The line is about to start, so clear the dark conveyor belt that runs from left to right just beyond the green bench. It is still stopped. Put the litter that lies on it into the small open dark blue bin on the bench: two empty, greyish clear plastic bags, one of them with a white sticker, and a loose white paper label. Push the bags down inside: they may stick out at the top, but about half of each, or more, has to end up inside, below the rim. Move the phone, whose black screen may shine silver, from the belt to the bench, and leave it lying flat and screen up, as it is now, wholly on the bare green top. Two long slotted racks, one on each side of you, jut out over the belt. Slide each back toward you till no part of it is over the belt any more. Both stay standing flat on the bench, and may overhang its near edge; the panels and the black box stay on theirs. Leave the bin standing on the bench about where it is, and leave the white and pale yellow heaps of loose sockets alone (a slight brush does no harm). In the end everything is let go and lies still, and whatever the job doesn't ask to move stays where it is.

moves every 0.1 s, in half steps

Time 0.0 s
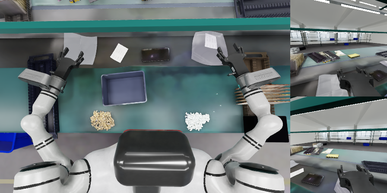C583 R581649321477525594597497524064e570644203 L418653320526528593596499473065e420641198

R512510497494502500475 L486510499494498500473
R524520493486504499474 L470518496486494501474
R553544487470508496484 L434540495470488504484
R577560480456510494500e588468503 L408554493458484508500e419466524
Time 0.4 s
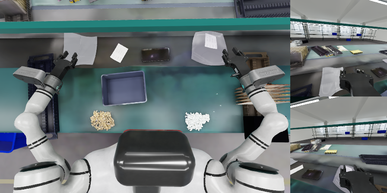C583 R588656319481540590598503520039e577642204 L409660319520543588598494481039e413639200

R601574475446514489500e605454517 L384566490449482511500e406454543
R614582470441514487500 L374572487443482511500
R616584470440514489500 L370570489443480509500
R614580472440514491500 L372566493443480509500
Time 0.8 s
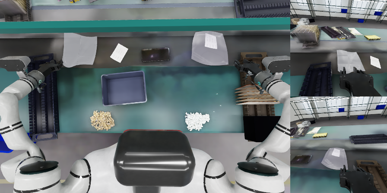C583 R610675312493575566600504507039e596631213 L383677315505576565600494500039e396628214

R601570475444514491500 L384560494447482509500
R593558481450512491500 L396548497454484508500
R563538489466508494500 L428530500468488504500
R540518496482504497500 L458512506482492503500
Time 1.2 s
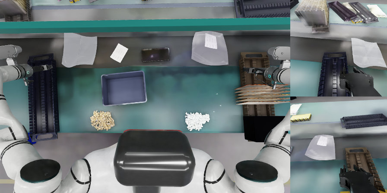C583 R626687308500592540600501498039e604621228 L365688313496592539599499512039e390616233

R516508499492502500500 L482504505492498502500
R506500500 L494500504
L500498504
hold
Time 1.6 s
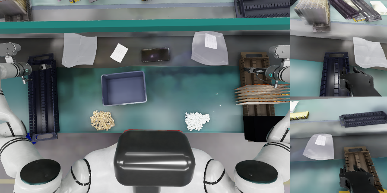C583 R628688308501593538600500497039e604619231 L363688313496593537599500512039e391614236

hold
R504514504500496498500 L498514502
R506528508500494498500 L498528506
R502546506 L502546502
R498558504 L504556502
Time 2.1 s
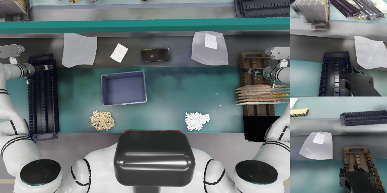C583 R629694309501593538600499500039e603620232 L363694314495593537599500512039e392615238

R496554500 L504552500
R496542500 L504540502
R496522502500500502461 L502520504502500502461
R496508502500500502461 L504506502502500500461
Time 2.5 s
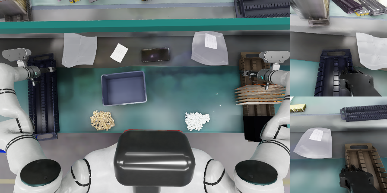C583 R629701308500593537600500500021e601622233 L363701314495593537599500512021e394617239

R498502504500500500475 L502502500500500500475
R500502504500500500485 L498504498500500500485
R500500504500500500485 L498504498500500500484
R500500504502500500485 L498504498500500500484
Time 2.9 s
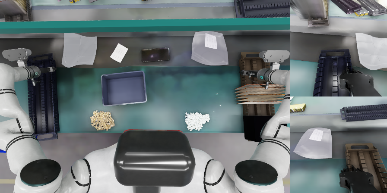C583 R629701309500593537600500500016e601621233 L363701314496592538599500512016e394617239

R500500496 L498502492
R501498490 L501500486
R499498472 L502500466
R500498458 L505502450
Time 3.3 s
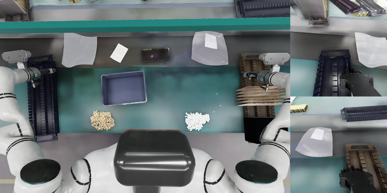C583 R628701306500593538600500501016e601623229 L364700311496592539599500512016e394620233

R501502444 L503506436
R501502438 L504506430
R501502436 L504504430
R503502434 L506504430
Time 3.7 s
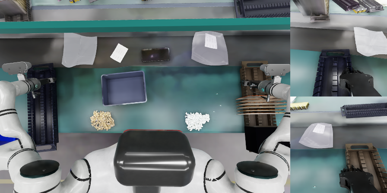C583 R628701294500593538600500501016e601626218 L365701298495592538599500511016e393624220

R503502440 L505504436
R501504446 L505504440
R500504464 L504506458
R499506476 L501508472
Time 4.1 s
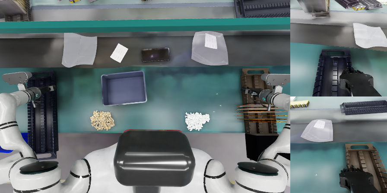C583 R629701285500593538600500500016e600628210 L366701289495592538599500512016e393625211

R501504488 L501506486
R500502494 L501504490
R500500496498500500523 L500504492498500500523
R500500496498500500523 L500502492498500500523
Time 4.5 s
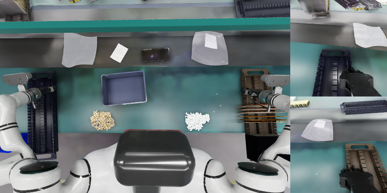C583 R628701284500593537600500500027e600628209 L366701288495592538599500512026e393626210

R500500496500500500519 L500502492498500500518
hold
hold
hold
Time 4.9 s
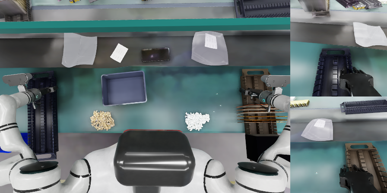C583 R629701284500593537600500500039e601627209 L366701288495592538599500512037e393625210

hold
R500482500 L500484500
R500464500 L500468500
R500434502 L500434504
R498412504 L504412504
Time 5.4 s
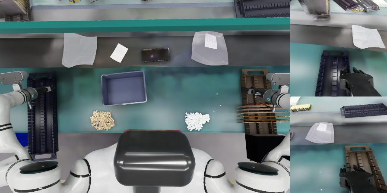C583 R628692284500593538600500500039e602626209 L367692288496593537599500512037e391623210

R472434529 L527432525502508502500
R447466551502502498500 L554464539502514500500
R412494580504502500500 L591490563502520498500
R393510595504502500500 L612506578504524498500
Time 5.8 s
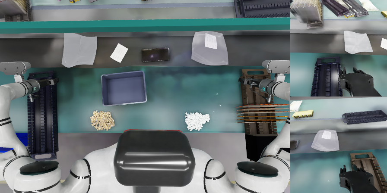C583 R615686296502592539600500496039e601626216 L380686297499592538600500502037e391622215

R380514604506498500500 L628512587506528498500
R382512604506500500500 L624512589506526498500
R382510606506502500500 L625512591506528498500
R382510606506500500500 L626512589506526498500
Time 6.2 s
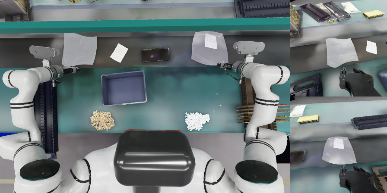C583 R592689318503591542600500494039e590631233 L405689314507591541598500482037e398626230

R382512604506500500500 L626512587506526498500
R382512604506502500500 L628512587504528498500
R389510596506500498500 L628512587504528498500
R395506589506500498500 L630508589506526498500
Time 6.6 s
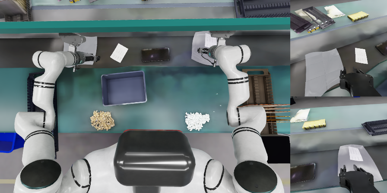C583 R570692338504589545600500491039e577629249 L430693331516590541593500464037e409625246

R425504562 L618508580506524498500
R450500539 L610506572504524498500
R481502517e501482516 L580504550502516498500
R492498508e514488507 L556498533504510498500
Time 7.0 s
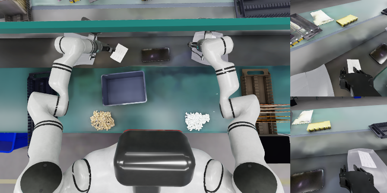C583 R561692344504589546600500492039e571626256 L448694344522589540588500452037e420621258

R508496502 L523500515
R504496502 L510500505
hold
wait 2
R502512496 L504512498
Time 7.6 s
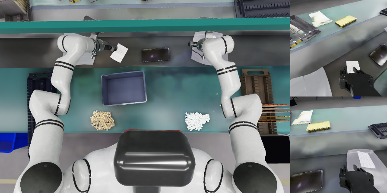C583 R562692345504588547600500492039e572625256 L450695345523588541587501451037e422620259

R502524492 L506524494500500496500
R502542492 L504540494
R498550494 L498548496
R496538496 L502534498
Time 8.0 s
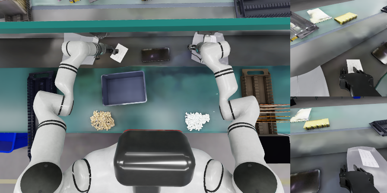C583 R562699344504588547600500491039e571627254 L450703344524588540587500451037e424622259

R496522498e510500497 L506516502
R498512500e514496499 L504508504
R500508500 L504506502
R500508500502500500487 L504502502500500500488
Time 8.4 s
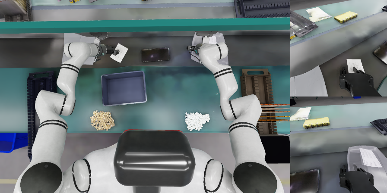C583 R562701344504588547600499492037e572626255 L451705344524588541587499451035e425622259

R500508498500500500487 L502502502500500500488
R496508498500500502479 L502502502500500500479
R492508500500500504485 L502504502500498500485
R492510498498498502478 L502504502500500500479
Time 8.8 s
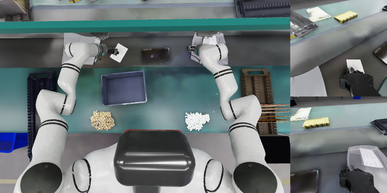C583 R562702345504588547600500492012e572627254 L451706344523588541587500451011e426622259

R498508498498500500485 L502502502500500500485
R500504498500500500492 L502500502500500498492
R498502498500500500492 L502500502500500498492
R498504498500500500492 L500500502500498500492
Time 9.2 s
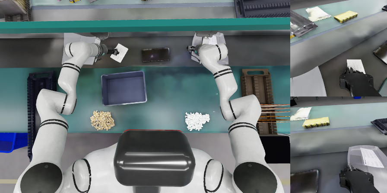C583 R562703345504588547600500492009e572627255 L451706344524588540587499451008e426622260

hold
Re506496502
Re506494502
hold
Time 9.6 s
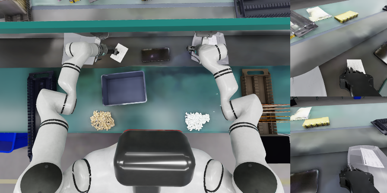C583 R562703345504588548600500492009e573626255 L451706345523588541587499451008e426622260

hold
hold
hold
R502492498502500500493 L500480498502500498492
R504484498504498500493 L500462494506498498492
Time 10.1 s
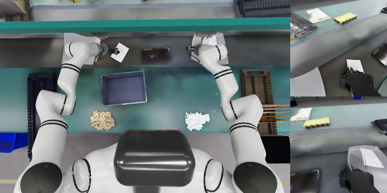C583 R562702344503587548600500493009e574627254 L452702345525587542587499451008e424623258

R512462501512498501493 L493434490508494496492
R520442501518496499493 L489414481510494497492
R526430499520496497493 L487406473512492497492
R530426500522496497493 L490410459508490496492
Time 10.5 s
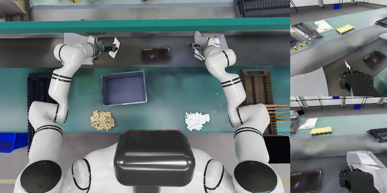C583 R564689345502580560600501496009e581629247 L453684341526582550590499456008e416627250

R528422497524494499493 L498418430504488498492
R528422495524494499493 L505420410504486500492
R524422491524494499493 L514438391498486504492
R519422487524494499493 L522450383494486504492
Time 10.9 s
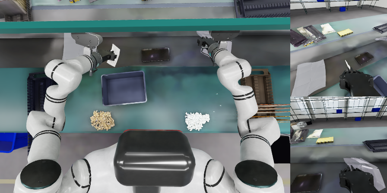C583 R568673344498568573600501502008e588631237 L456667321521582554594499466008e414630245

R513426481522494499493 L536468378484492507492
R509430476520494499493 L544484376473496511492
R507434476518494499493 L558494381465500512492
R507438478518494501493 L564504381459502514492
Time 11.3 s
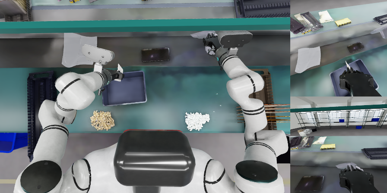C583 R568658339494557582600500507009e593631228 L466665295512593535596498472008e423629252

R505456484514494501493 L543530408467504512492e528472540
R507474488508498498493 L511552438479506511492
R504486494 L486566467488498505492
R502494500 L479572483492498502492
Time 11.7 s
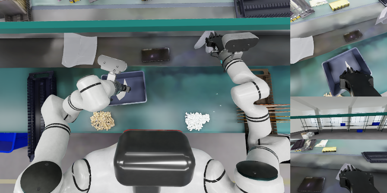C583 R569654337493553585600500509009e595631224 L469676284508597522595499469008e425628253

R504498500 L470574492e440508463
L466574496e438504463
L466560500
L474548499
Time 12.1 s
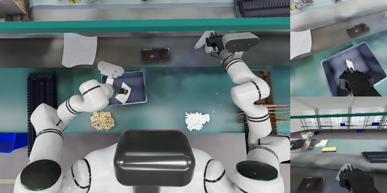C583 R569654337493553585600500509009e595631224 L464689283508598521595499469008e416631245

L486524499
L492508500
hold
L496502500
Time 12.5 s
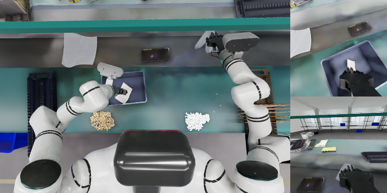C583 R569653337493553585600500509009e595631224 L463691283507598521595499470008e415631244

L496502500
hold
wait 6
R497498490502494500493 L500498500498500500521
R491494482506488500493 L500496500498500500521
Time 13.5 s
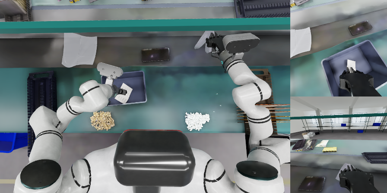C583 R568653336490551585599500512009e597629221 L462691283507598520595499470018e415631244

R484486459504476498493 L500478500500500500516
R475480439500466498493 L500462500
R474474425496458494493 L497438510502500500511
R470472414495452490493 L491418518504498500510
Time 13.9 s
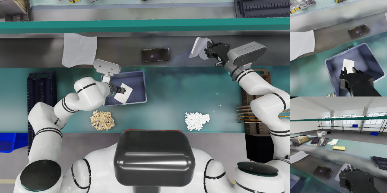C583 R562648323468552579592496539009e609617212 L461682284507598520596499471034e414628247

R466470414489452485493 L465442552512494499506
R462472416483452483493e542396500 L442474579518490497500e440464495
R446468415481448479493e527412525 L421494596520482497500e433472477
R434468412479446479493 L415500604520484497500
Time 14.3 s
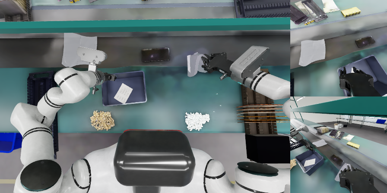C583 R551642305450566556570492571009e617596213 L450676301507594533598500478037e406622248

R428466414483442477493 L414512606518482497500
R428464418485442477493 L418522606516482497500
R418464422485442477493 L424540610512484497500
R410466425487442477493 L426552614508486498500
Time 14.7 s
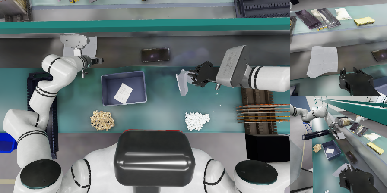C583 R535635287445580524533494594008e615583230 L432683324503590543599501490037e403622245

R397468445491450480493 L438554607506488498500
R388472462493460484493 L453550600506490496500
R379478480497468488493 L472536569504492498500
R376484492499476490493 L490518544502494498500
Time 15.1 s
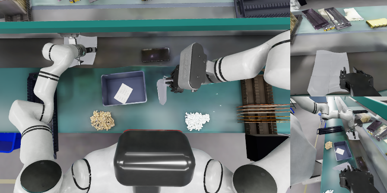C583 R513631280451587506509498600009e600574255 L421693341500589546600502497037e408620251

R378488500501482490493 L503506524
R378492502500486492493 L506500508
R378494500498486492493e364492565 L510498503
R380496500499486490493e357492549 L508498500
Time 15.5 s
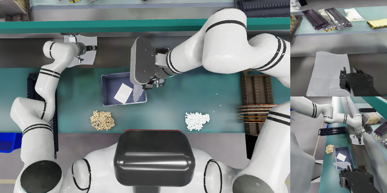C583 R489629282456590502501498600009e575571271 L421693343500589546600501497037e409619253

R390498496498488492493 L506498500
R404498495498488494493 L506498500
R434500497498492494493 L506500500
R458502496498496496493 L504500500
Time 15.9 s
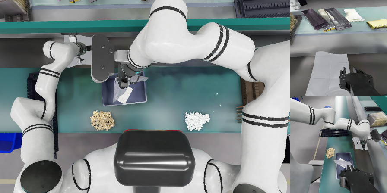C583 R472628282460592498495500600009e555569274 L421693343501589546600501497037e409619253

R482504497
R496504498
hold
hold
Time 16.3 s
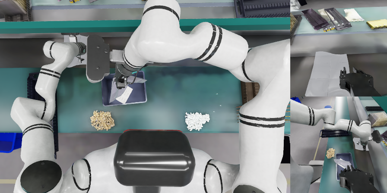C583 R471628282460592498494500600009e552568274 L422693343501589546600501497037e409619253

hold
hold
hold
hold
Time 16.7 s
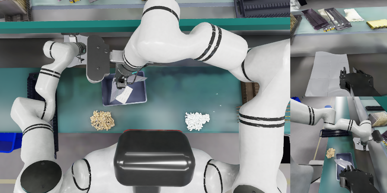C583 R471629282461592498494500600009e552569274 L422693343501589546600501497037e409619253

hold
hold
hold
hold
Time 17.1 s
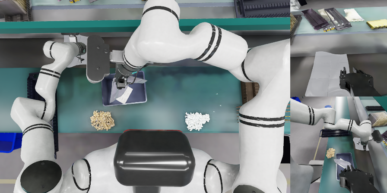C583 R471629282461592498494500600009e552569274 L422693343501589546600501497037e409619253

hold
hold
hold
hold
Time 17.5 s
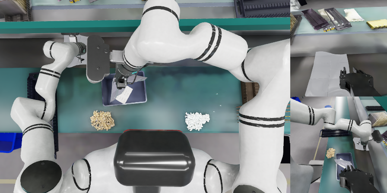C583 R471629282461592498494500600009e552569274 L422693343501589546600501497037e409619253

hold
hold
hold
hold
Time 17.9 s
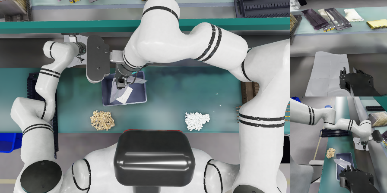C583 R471629282461592498494500600009e552569274 L422693343501589546600501497037e409619253

hold
hold
hold
hold
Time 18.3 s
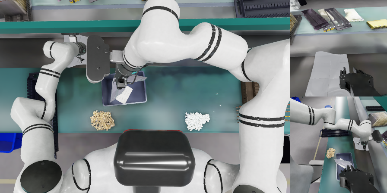C583 R471629282461592498494500600008e552569274 L422693343501589546600501497037e409619253

hold
hold
hold
hold
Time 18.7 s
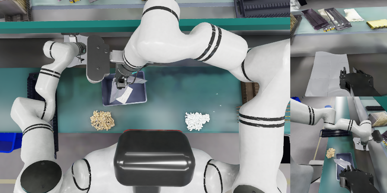C583 R471629282461592498494500600008e552569274 L422693343501589546600501497037e409619253

hold
hold
hold
hold
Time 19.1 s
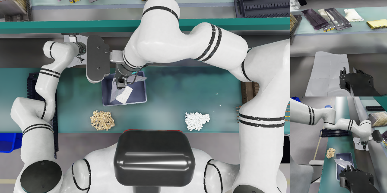C583 R471629282461592498494500600008e552569274 L422693343501589546600501497037e410620253

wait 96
R492502498 L500512500502502498500
R484504497 L500526502
R468514492 L498542498
R458520492 L502548498
